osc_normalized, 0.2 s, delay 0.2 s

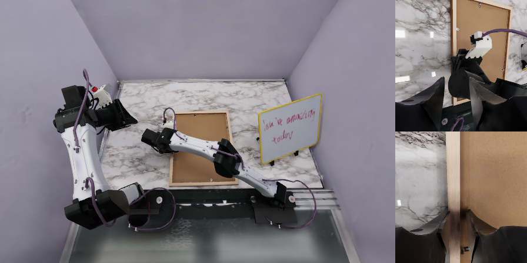R 263 169 27, 56 -4 -83, 1 -100 5, 23. L 263 305 279, 64 -37 -67, 3 -86 51, 35. Camera -112 42 853, 49 -1 -87, -1 -100 0

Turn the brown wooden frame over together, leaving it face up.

[0.003, -0.008, 0.000, 0.001, 0.009, 0.001, 0.45, 0.000, 0.000, 0.000, 0.000, 0.000, 0.000, 0.20]
